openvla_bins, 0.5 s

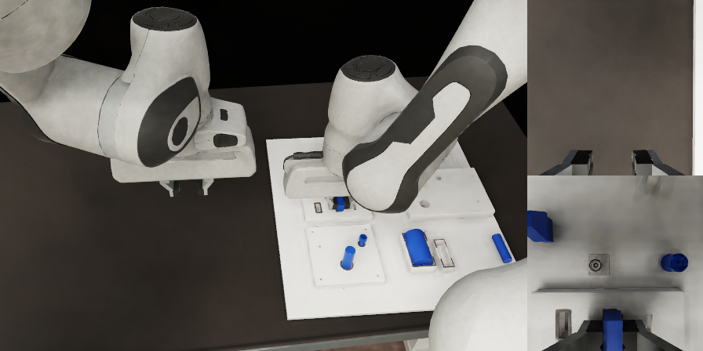R 133 47 878, -2 67 74, 100 -5 7, 12. L -112 19 761, -2 67 74, 100 -5 7, 27. Camera 708, 2 -67 -74

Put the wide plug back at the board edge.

148 101 115 128 127 127 0 128 128 128 128 128 128 90
